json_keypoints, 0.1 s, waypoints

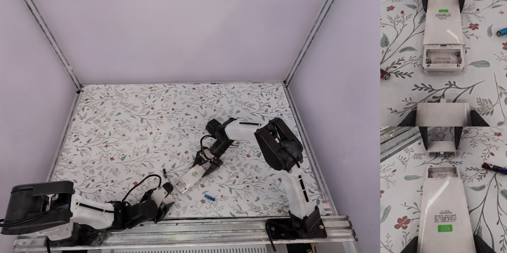R 236 -58 20, -53 64 -56, 77 64 1, 54. L 121 78 17, 51 -59 -63, -76 -65 -1, 54. Camera -116 -2 889, 55 -2 -83, -3 -100 1
{"right": {"points": [299.3, -134.1, 87.5, 207.8, -81.5, 19.4, 264.6, -33.8, 20.4]}, "left": {"points": [60.4, 148.7, 91.9, 93.3, 53.9, 16.5, 149.5, 101.9, 16.8]}}

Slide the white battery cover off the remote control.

{"right": {"points": [298.9, -135.5, 86.3, 222.5, -69.3, 19.4, 248.8, -47.3, 20.0]}, "left": {"points": [60.1, 147.7, 92.7, 87.2, 48.3, 16.3, 155.6, 107.5, 17.0]}}
